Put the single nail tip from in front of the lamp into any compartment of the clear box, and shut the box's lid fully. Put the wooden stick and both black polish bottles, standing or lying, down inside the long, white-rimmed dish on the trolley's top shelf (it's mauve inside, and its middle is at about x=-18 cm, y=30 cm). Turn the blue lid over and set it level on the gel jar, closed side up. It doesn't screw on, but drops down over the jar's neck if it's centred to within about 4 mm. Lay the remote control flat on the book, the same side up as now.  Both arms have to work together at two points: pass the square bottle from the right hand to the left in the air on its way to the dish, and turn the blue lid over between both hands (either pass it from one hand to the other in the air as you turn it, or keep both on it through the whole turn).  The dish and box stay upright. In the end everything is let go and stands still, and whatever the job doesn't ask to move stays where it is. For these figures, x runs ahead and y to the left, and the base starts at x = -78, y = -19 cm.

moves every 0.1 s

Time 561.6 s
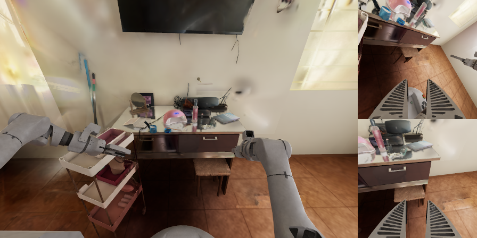C527 R586641419511565575599502483049e552598280 L429625394571562534571439463047e387553287 E500527

B521503500
B522503500
B522503500
B522503500
B522503500
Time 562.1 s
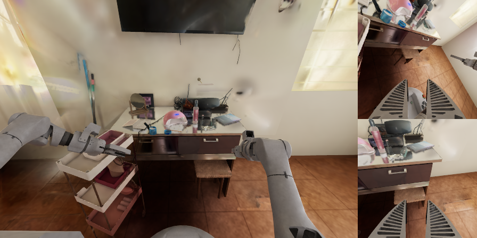C526 R587639417511565575599502485049e555596278 L431623391570562535571439464047e389551283 E500527

B522503500
B522503500
B521503500
B521503499
B521503500
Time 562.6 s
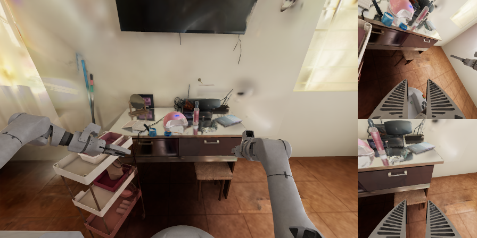C526 R587638420512565575599502483049e554596281 L431622395571562534571439463047e388550288 E500527

B521503500
B522503500
B522503500
B522503500
B522503500
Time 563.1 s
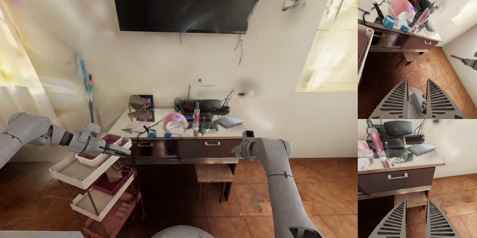C526 R589636422511565575599502484049e556593283 L433620397571562534571439464047e390548290 E500527

B522503500
B522503500
B522503500
B521503500
B521503500
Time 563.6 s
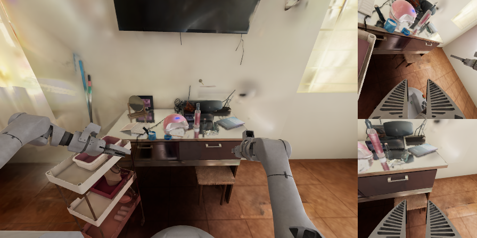C526 R588637421511565575599502484049e555595282 L432621396571562534571439464047e389549288 E500527

B521503499
B521503499
B522503500
B522503500
B522503500
